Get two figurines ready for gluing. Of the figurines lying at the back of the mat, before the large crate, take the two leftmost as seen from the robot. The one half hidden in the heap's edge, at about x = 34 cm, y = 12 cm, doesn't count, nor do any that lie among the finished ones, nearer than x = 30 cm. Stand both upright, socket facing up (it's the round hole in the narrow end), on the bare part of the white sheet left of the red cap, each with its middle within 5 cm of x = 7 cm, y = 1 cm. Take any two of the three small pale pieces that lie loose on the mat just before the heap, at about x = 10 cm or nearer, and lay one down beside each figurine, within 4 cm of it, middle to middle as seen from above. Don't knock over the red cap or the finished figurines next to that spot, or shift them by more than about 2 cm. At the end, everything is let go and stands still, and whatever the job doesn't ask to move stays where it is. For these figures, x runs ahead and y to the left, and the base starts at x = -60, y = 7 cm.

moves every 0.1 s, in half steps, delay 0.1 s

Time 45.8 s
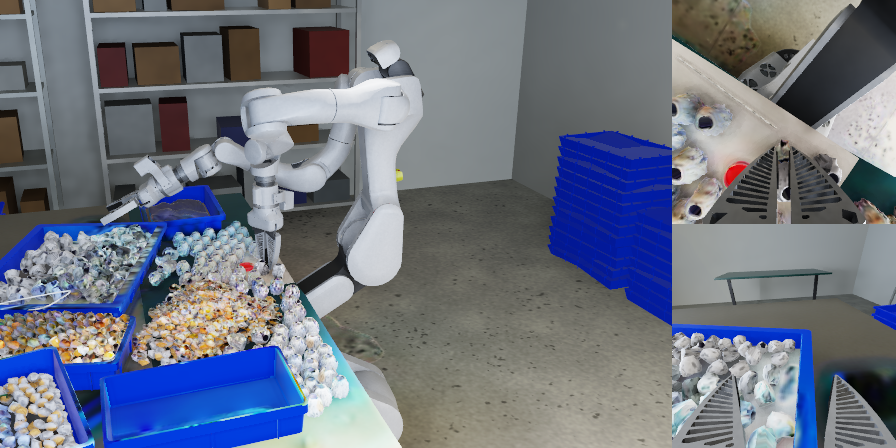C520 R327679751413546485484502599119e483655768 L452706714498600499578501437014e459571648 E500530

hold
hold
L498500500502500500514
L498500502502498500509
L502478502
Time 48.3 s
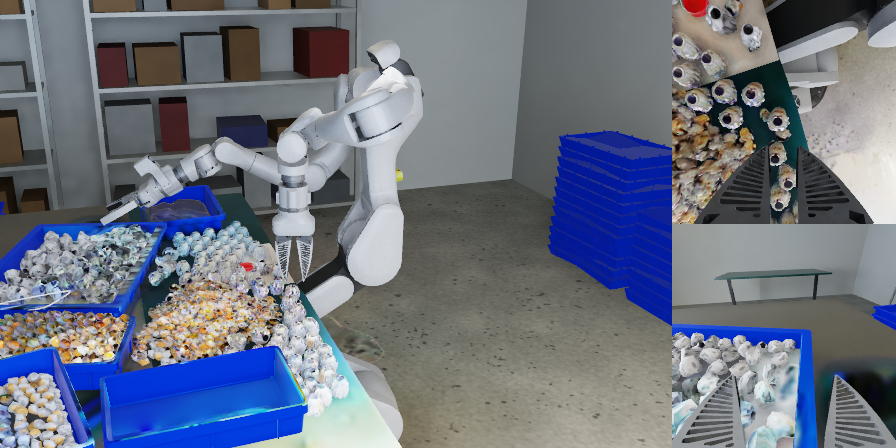C520 R327679751413546485484502599119e483655768 L474689658498600498600502502035e515564602 E500530

L501500504
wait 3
L499518506500500498509
L498538512500500498509
L515556505499498496505
L518558499e456506511
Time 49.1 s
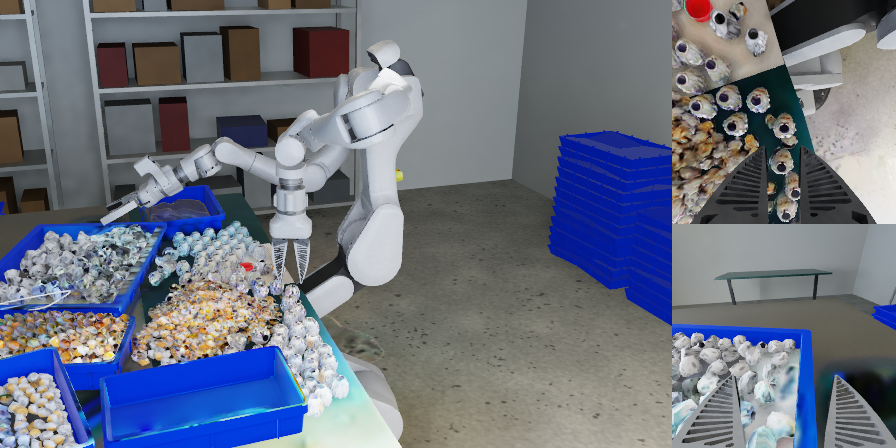C520 R327679751413546485484502599119e483655768 L472694660497600499600503501043e510565603 E500530

L513546496e464498512
L503536494
L505534497
L506534499
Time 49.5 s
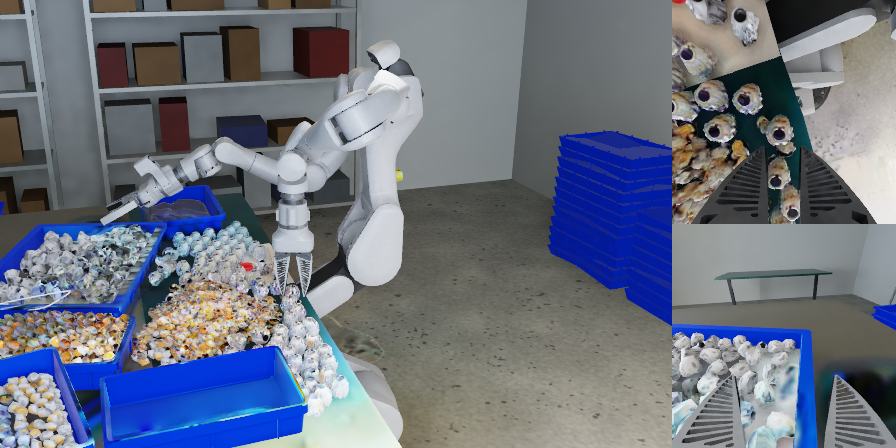C520 R327679751413546485484502599119e483655768 L473702660498600498600502502043e504567604 E500530

L506528499e476500508
L508522499e478492511
L499508496498500500495
L499502496498500500495
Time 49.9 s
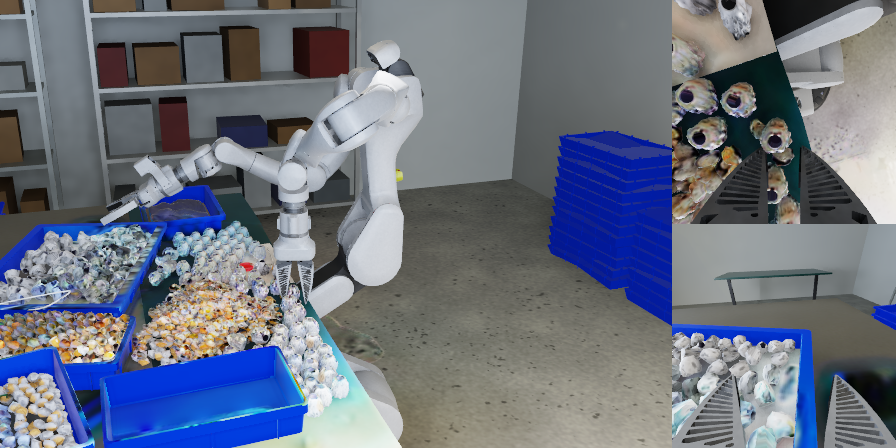C520 R327679751413546485484502599119e483655768 L474706660498600498600502502042e501567605 E500530

L499502496500500500494
L501502496500498498494
L496500497500498500494
L498500498500498500494
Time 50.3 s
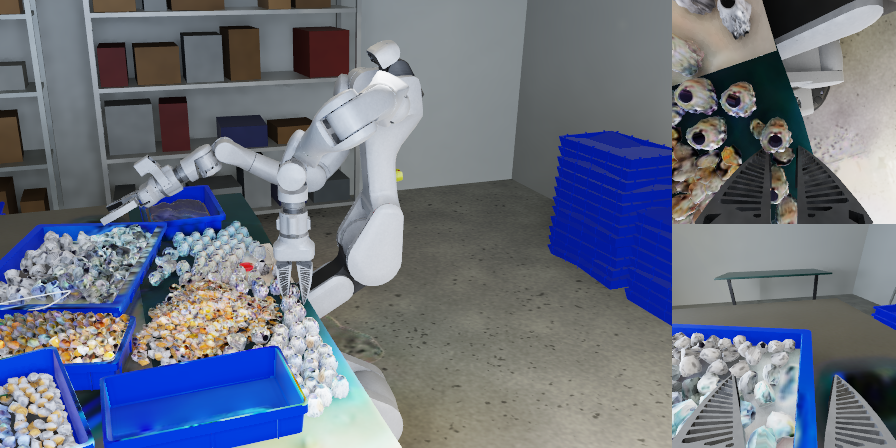C520 R327679751413546485484502599119e483655768 L474706660498600499600502502032e501567605 E500530

L505502497500500500494
L505502497500500500494
L494498501500500502494
L496498501500500500494
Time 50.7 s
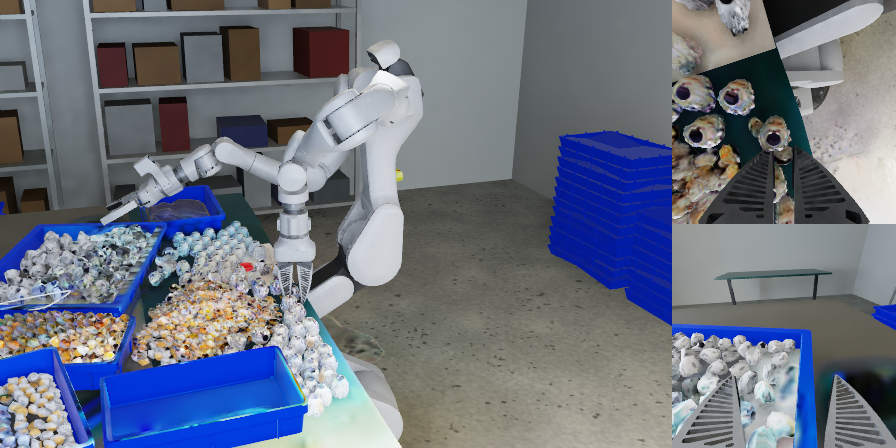C520 R327679751413546485484502599119e483655768 L473706660498600498600502502022e501567605 E500530

L504500499500500498494
L504500499500500498494
L500500500500500500495
L498500500500500500495
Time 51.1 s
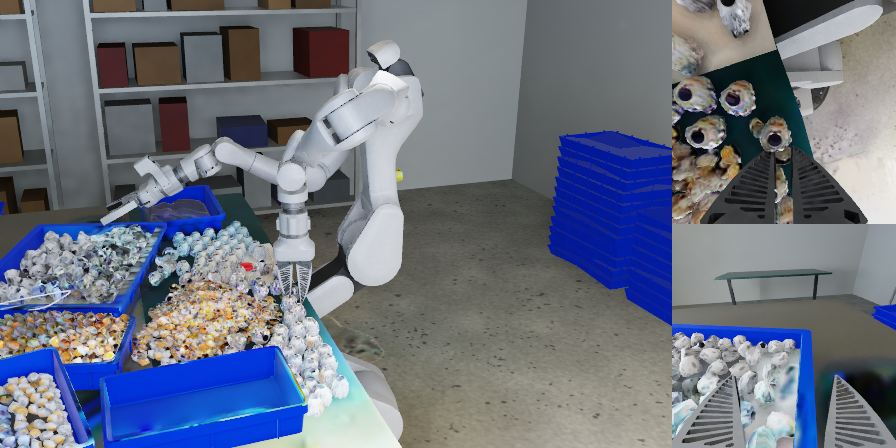C520 R327679751413546485484502599119e483655768 L474706660499600499600501502020e501566605 E500530

L498486500500500500507
L498470500
L500452502
L498442500
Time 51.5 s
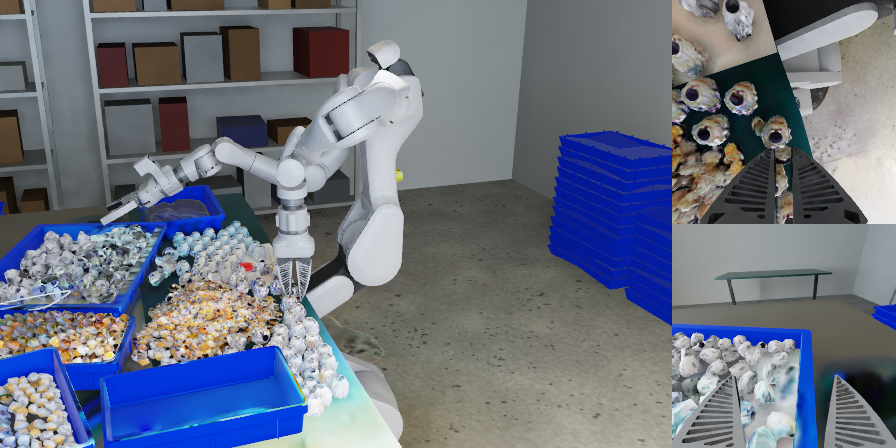C520 R327679751413546485484502599119e483655768 L475701660500600499600500502020e503563605 E500530

L496446499e521452506
L492450499e517450509
L488468500
L495488503
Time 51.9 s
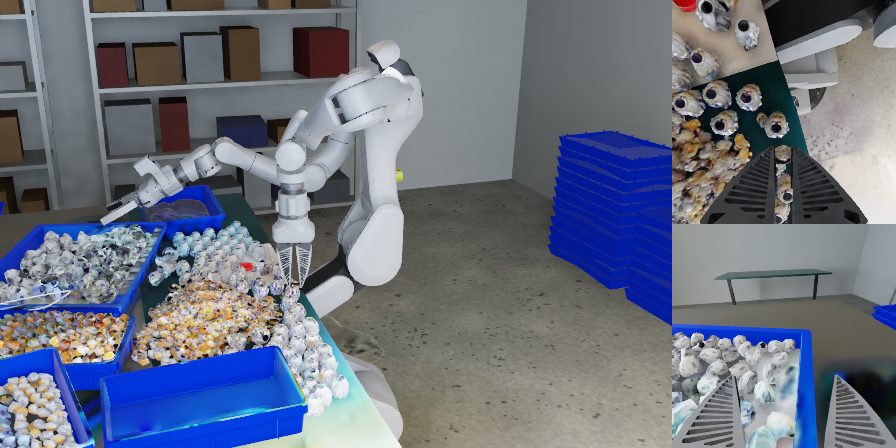C520 R327679751413546485484502599119e483655768 L473692659498600498600502502020e507557606 E500530

L505498505
L506498503
L506500503
L506500503
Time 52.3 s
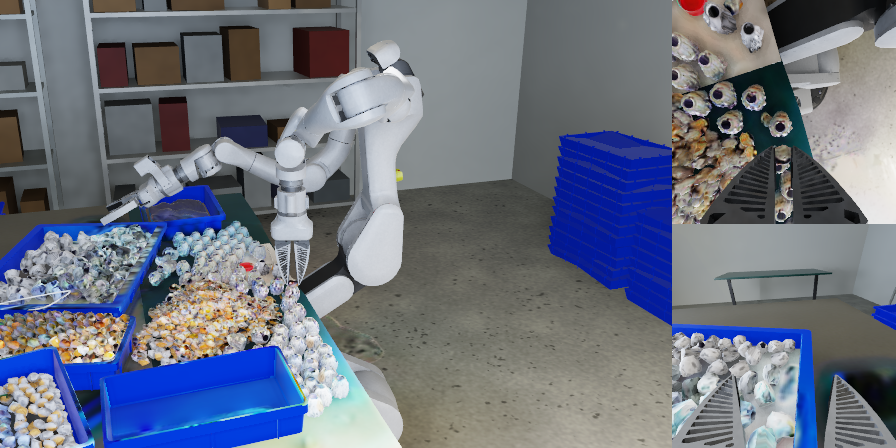C520 R327679751413546485484502599119e483655768 L473692660499600498600501502020e507556606 E500530

L506500503
L504500503
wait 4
L495500517
L486500534500498502500
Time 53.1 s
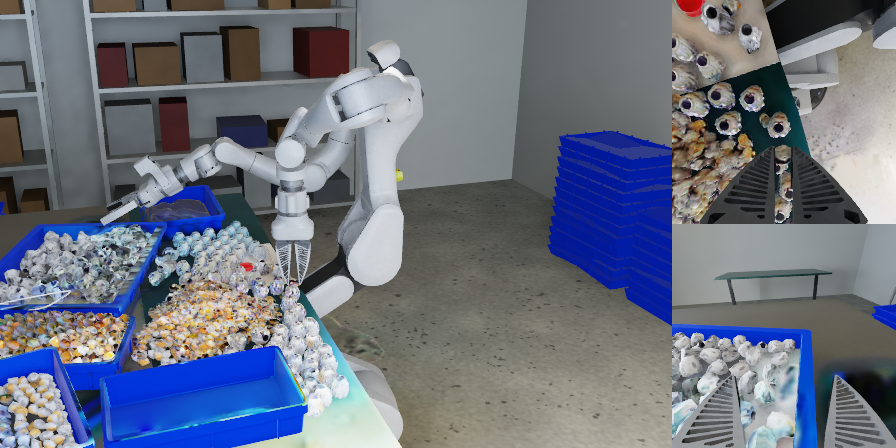C520 R327679751413546485484502599119e483655768 L472691662498600499600502502020e504556607 E500530

L493510541498496498500
L496514546497496495500e417506537
L490516549497496495500e411500550
L475508553496496499500
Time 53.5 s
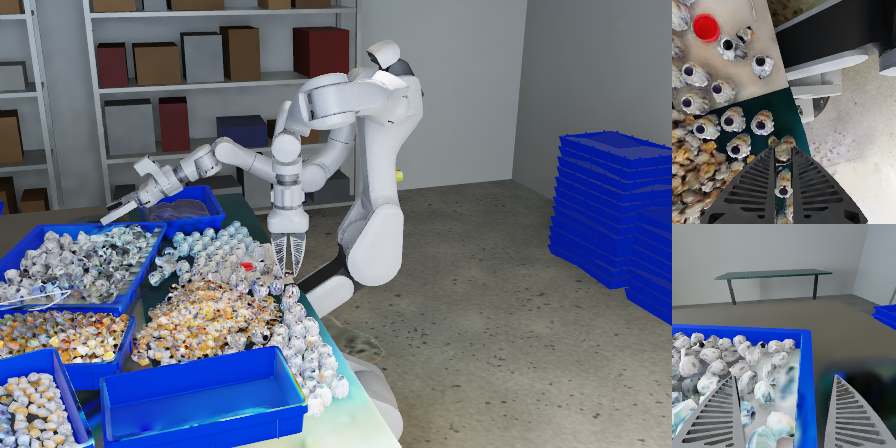C520 R327679751413546485484502599119e483655768 L469691673499600499600501505020e491558613 E500530

L472506560
L472510562498496500500
L466512569498494500500e427482587
L461512577e431470602
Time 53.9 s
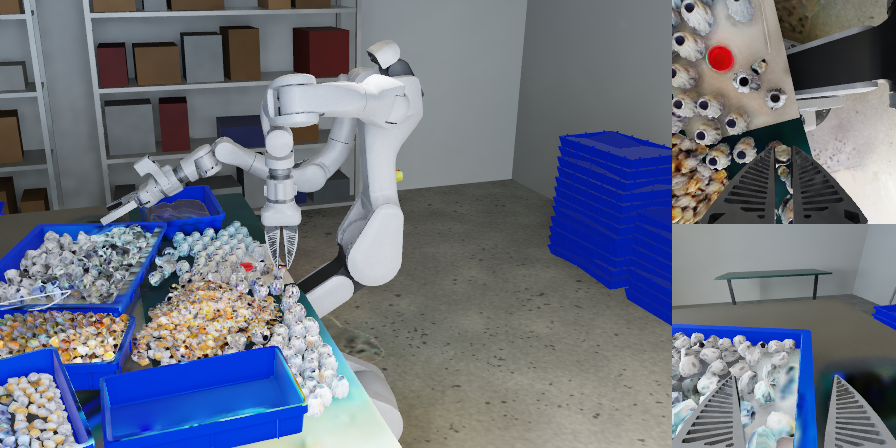C520 R327679751413546485484502599119e483655768 L465693687501600499600499510020e476559625 E500530

L459532554499498504500
L478558525
L495560505e474520532
L494548501e483506530
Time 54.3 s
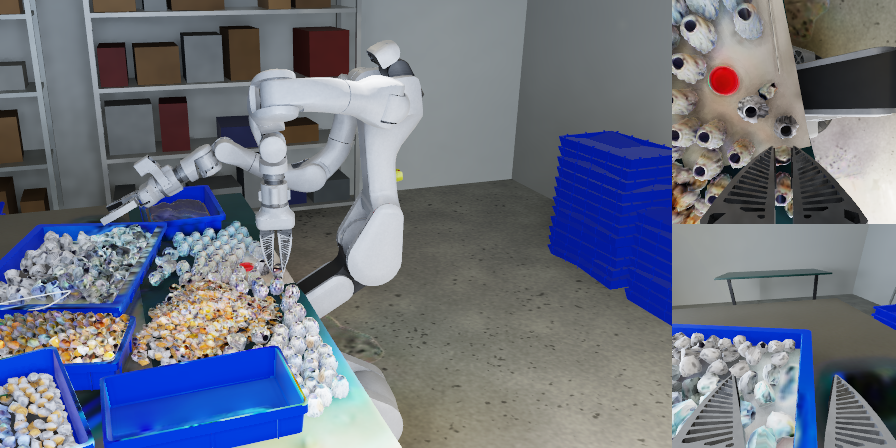C520 R327679751413546485484502599119e483655768 L462702694501600498599499511020e467559637 E500530

L486524502
L486516500
L488510496
L490506496e499496508
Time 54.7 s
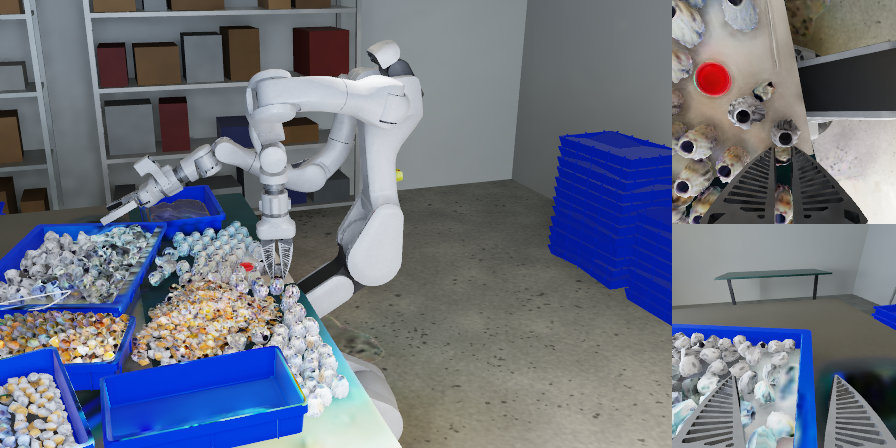C520 R327679751413546485484502599119e483655768 L461705695500600499599500511020e465560640 E500530

L490502496e499492508
L486498498
L488500498
L490500496
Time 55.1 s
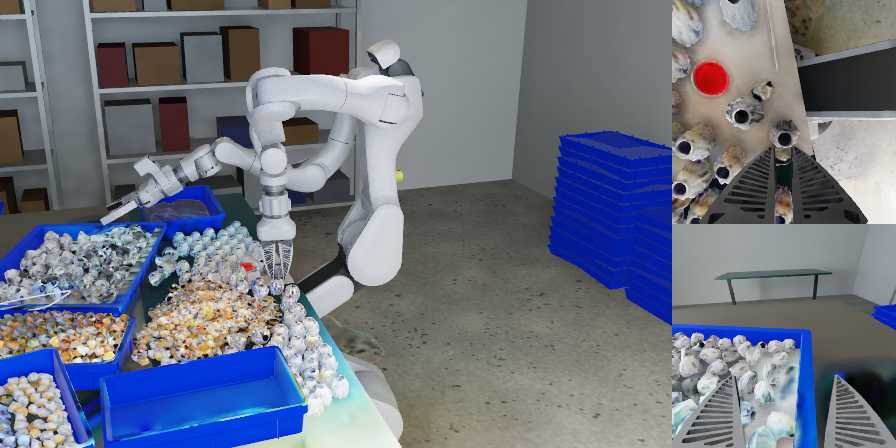C520 R327679751413546485484502599119e483655768 L461706695500600499599500511020e465560640 E500530

L492500497
L494500497
L496500497
hold
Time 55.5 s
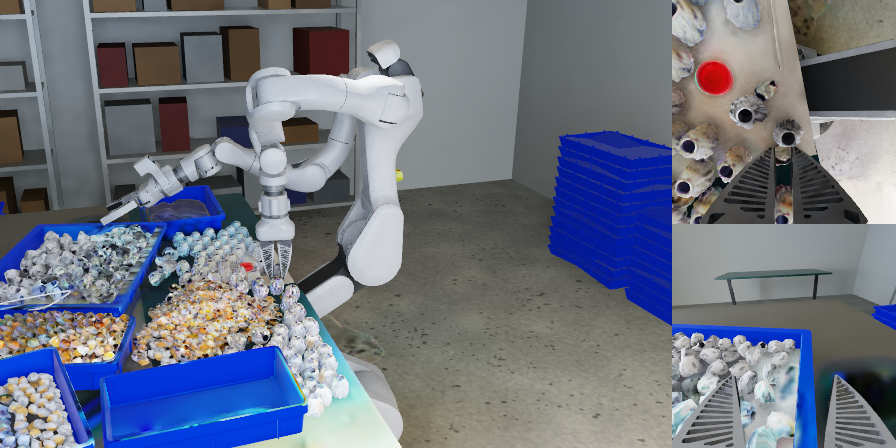C520 R327679751413546485484502599119e483655768 L460706694499600498599501511020e465560641 E500530

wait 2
L498500502500500502514
L498500502500500502509
L506478501
L506458501
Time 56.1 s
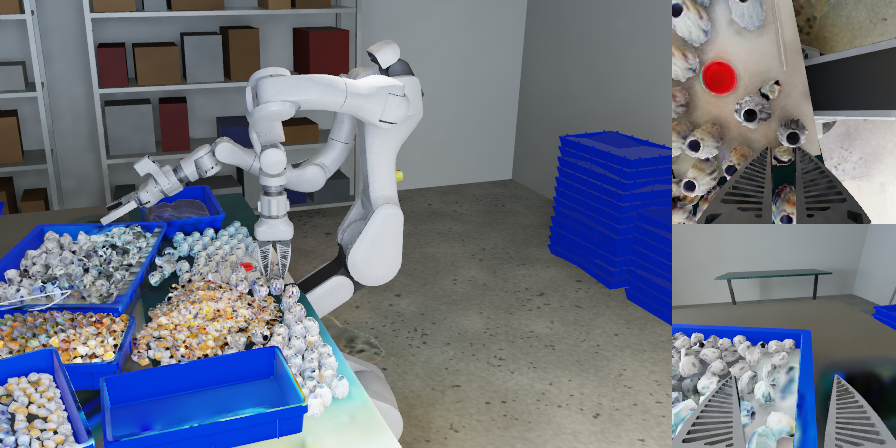C520 R327679751413546485484502599119e483655768 L459705694498600498599502511029e466557641 E500530

L502430500500500500521e528434503
L500412498500500500521e538418502
L494408499500502502511
L496412501
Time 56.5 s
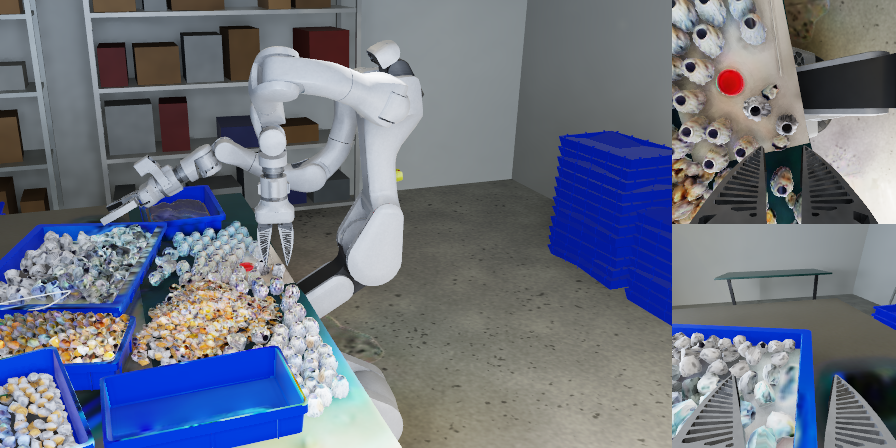C520 R327679751413546485484502599119e483655768 L459689695499600499599501511048e472546640 E500530

L499434496
L499454496
L502478498e516472511
L504492499e508480511
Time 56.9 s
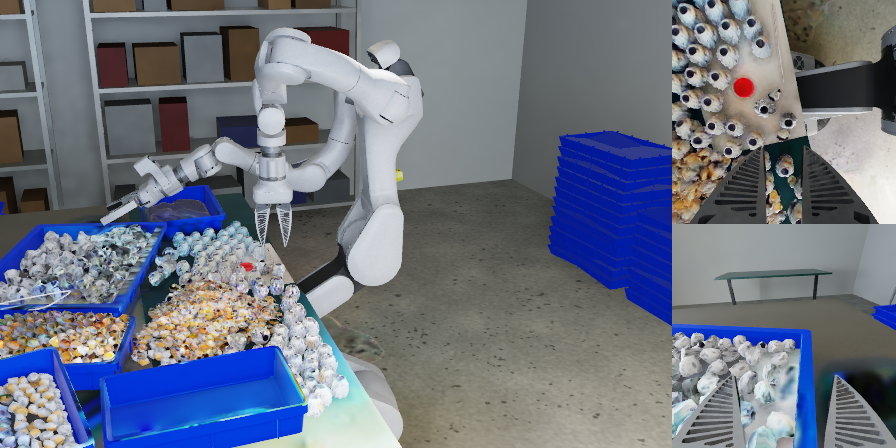C520 R327679751413546485484502599119e483655768 L459680694498600498599502511048e477539639 E500530

L504496501
L506500501
L508500501
L508500501
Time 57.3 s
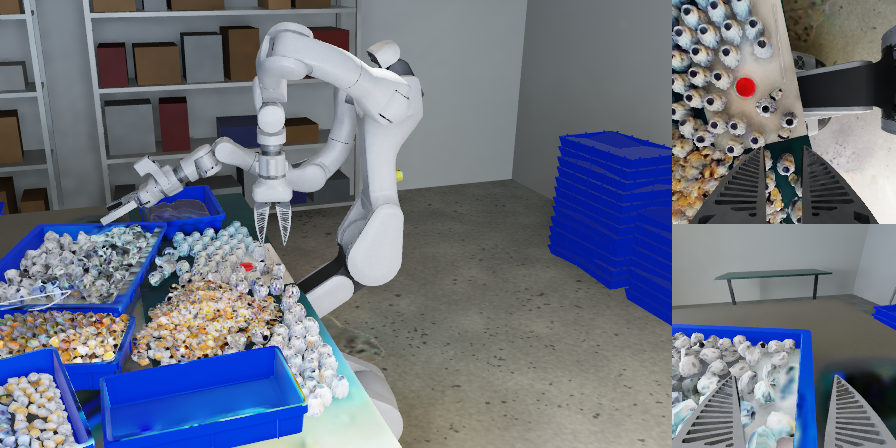C520 R327679751413546485484502599119e483655768 L459679694498600498599502510048e478537640 E500530

L504500501
hold
hold
hold
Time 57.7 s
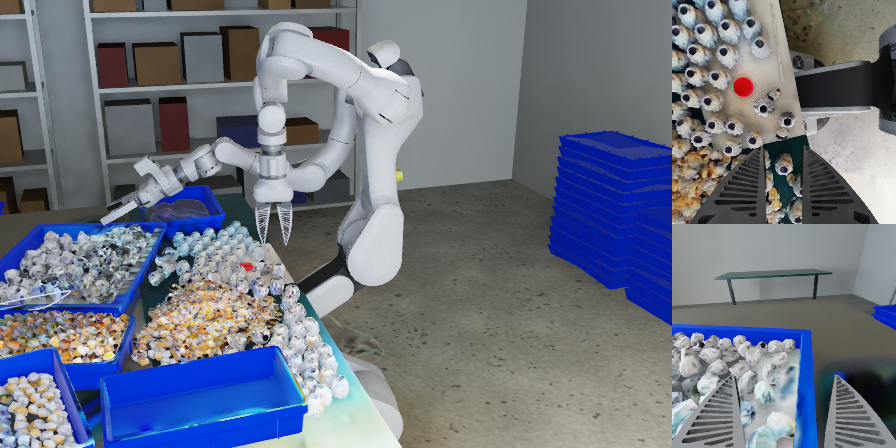C520 R327679751413546485484502599119e483655768 L459679694498600498599502510048e478537640 E500530

hold
hold
hold
hold
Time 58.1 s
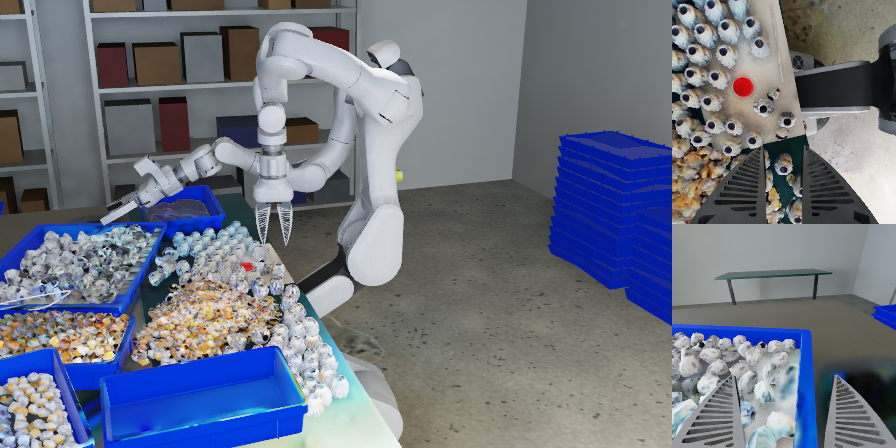C520 R327679751413546485484502599119e483655768 L459679694498600498599502510048e478537640 E500530

hold
hold
hold
hold
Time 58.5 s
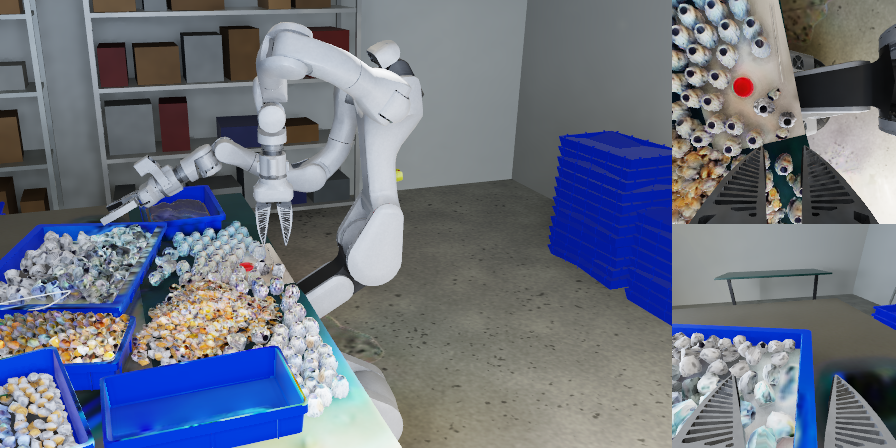C520 R327679751413546485484502599119e483655768 L459679694498600498599502510048e478537640 E500530

hold
hold
hold
hold
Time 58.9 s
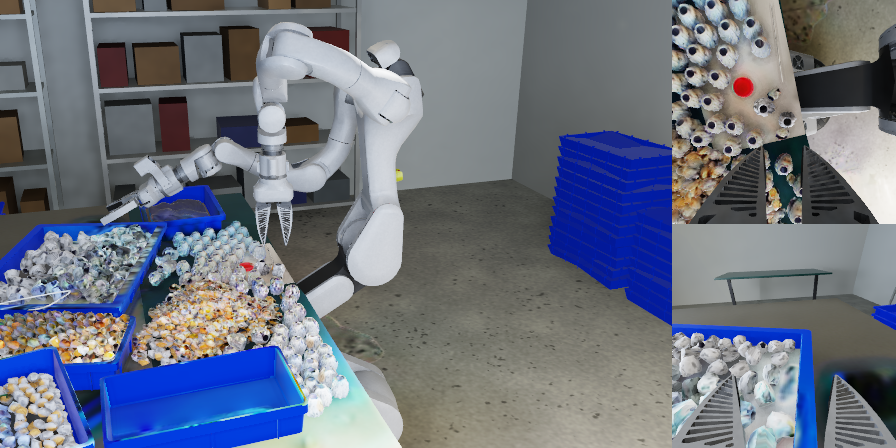C520 R327679751413546485484502599119e483655768 L459679694498600498599502510048e478537640 E500530

done
